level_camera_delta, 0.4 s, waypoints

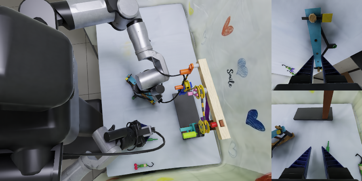R 63 910 42, 67 70 24, 27 6 -96, 39. L 19 897 278, -14 98 13, -72 0 -70, 26. Camera 970, 0 96 27, 100 0 0

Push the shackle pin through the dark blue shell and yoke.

R496510456492525505505 L500500500500500500486
